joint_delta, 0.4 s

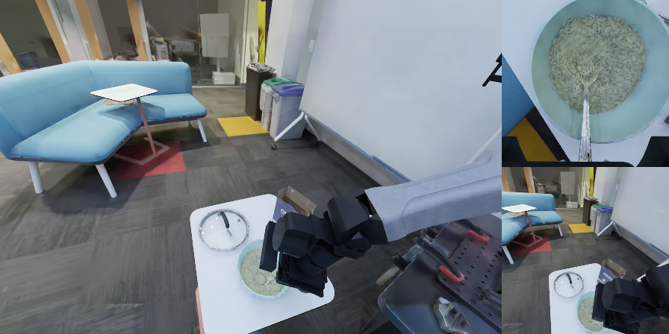R joints 53 150 114 -43 7 5, 309 377 90, 22 8 -97, 72 -68 11, 40. Camera 223 640 567, 66 -48 -58, -53 -84 9

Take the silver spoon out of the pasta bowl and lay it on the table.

R499501506508499497499
